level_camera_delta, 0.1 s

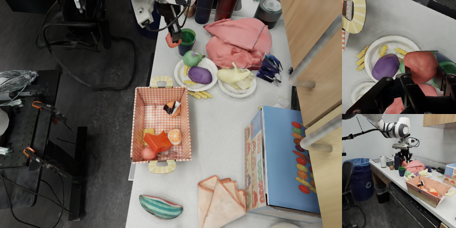R 22 556 582, 13 99 8, -28 -4 96, 38. Camera 749, 2 89 46, 100 -2 0

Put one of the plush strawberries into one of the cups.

R527503532497497497462
